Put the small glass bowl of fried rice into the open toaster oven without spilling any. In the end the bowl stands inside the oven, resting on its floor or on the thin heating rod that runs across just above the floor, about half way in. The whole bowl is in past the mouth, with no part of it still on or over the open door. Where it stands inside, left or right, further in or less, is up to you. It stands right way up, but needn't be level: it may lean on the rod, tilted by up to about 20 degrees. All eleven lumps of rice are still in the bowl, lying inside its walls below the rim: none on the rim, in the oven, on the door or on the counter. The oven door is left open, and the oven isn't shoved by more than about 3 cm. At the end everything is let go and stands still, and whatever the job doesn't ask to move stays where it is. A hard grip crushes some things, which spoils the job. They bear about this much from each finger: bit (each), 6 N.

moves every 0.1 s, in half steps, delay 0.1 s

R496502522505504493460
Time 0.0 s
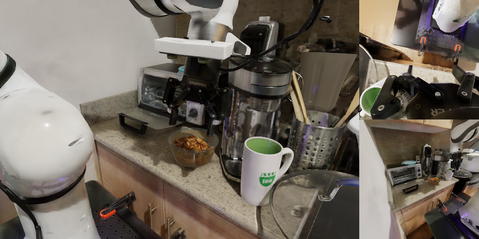C524 R506563360481596477414496551087e427465306

R493506542507506486460
R489512579513512475460
R480516603518518468464
R472518618522520463474
R471520621525522460483
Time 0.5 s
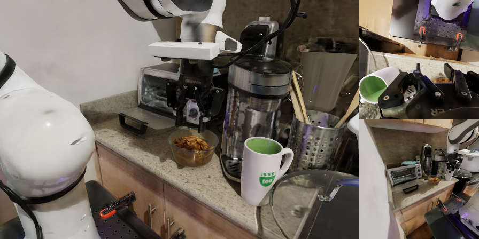C524 R506564372491598483417503555052e426465306

R471520621526524458492
R472522620528524459500
R474524618528524459500
R477528617528524459500
R480532614525524460500
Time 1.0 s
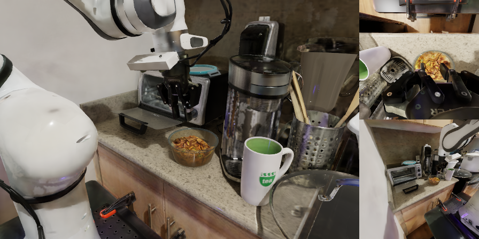C524 R502568399519598499428515568040e423465309

R486538614522524461500
R500548606521524461500
R508556601520522463500
R515560576517518470500
R519560554514514478500
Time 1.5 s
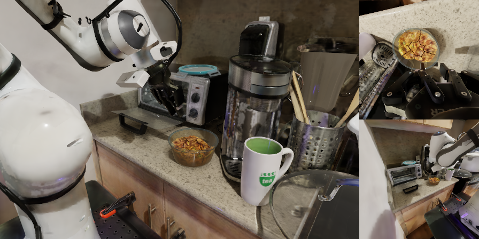C524 R499574417542590508441521578040e421464318

R519542530509510486500
R515522516505506493500
R511506510
R509496510
R509494510
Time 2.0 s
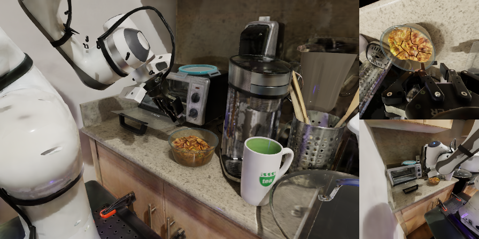C524 R500581422548587509447521582040e422463329

R508496507
R507498505
R505500504
hold
hold
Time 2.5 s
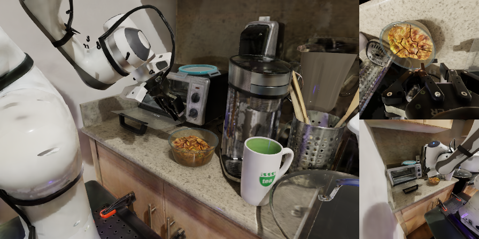C524 R502581423550586510447521582040e422463330

hold
hold
hold
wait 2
R499518497
R499532497
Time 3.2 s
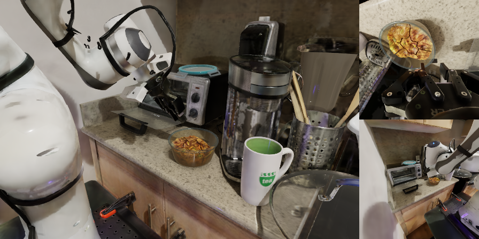C524 R502581423550586510447521582040e423463331

R499542497
R499544496
R502542494
R504534495
R503528497
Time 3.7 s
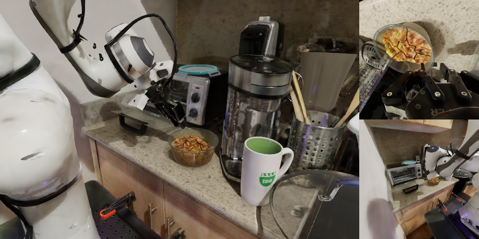C524 R502587423550586510447521582040e425462336

R503524497
R503522499
R503520499
R504516501
R504508501
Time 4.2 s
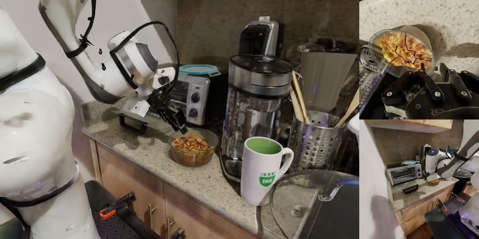C524 R502592422550586510447521582040e428462340

R501502503
hold
hold
hold
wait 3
R503498499500500500460
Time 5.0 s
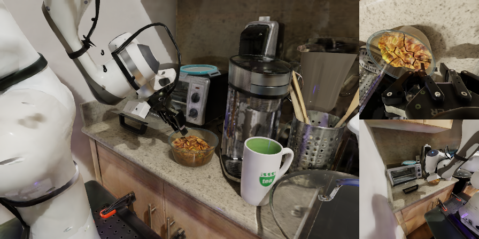C524 R503593423549586510447521582040e429462341

R503498499500500500460
R503498499500500500462
R504498499500500500472
R504498499500500500482
R504498499500500500491
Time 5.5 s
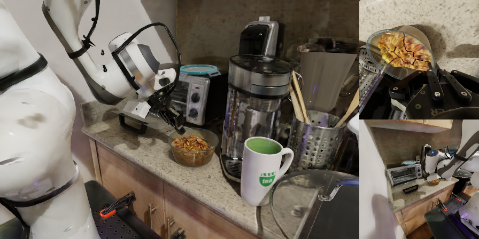C524 R503593423549586510447521582007e429462341

R502486501500500500494
R502472501500500500494
R497446503500500500494
R489422507
R466400518496486492494
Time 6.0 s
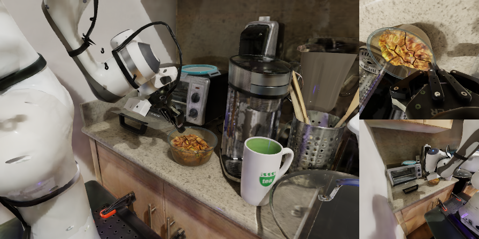C524 R502591424547588511447518583005e429462338

R447380530498474487494
R422384551500464483494
R405396562500458481494
R396418569498456482494
R396438575497454484494
